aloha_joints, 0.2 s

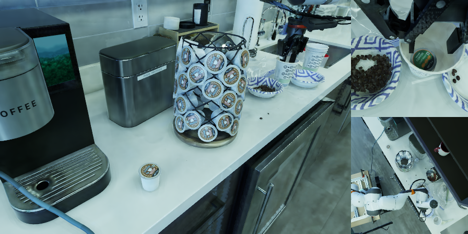R joints -21 38 1 -79 0 118 -19, 685 -242 104, 0 0 -100, -2 -100 0, 54. Camera 89 593 426, 73 -41 -54, -47 -88 2
[-0.359, 0.658, 0.023, -1.382, -0.006, 2.054, -0.337, 0.61]

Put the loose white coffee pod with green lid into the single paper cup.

[-0.357, 0.659, 0.023, -1.366, -0.009, 2.038, -0.330, 0.61]
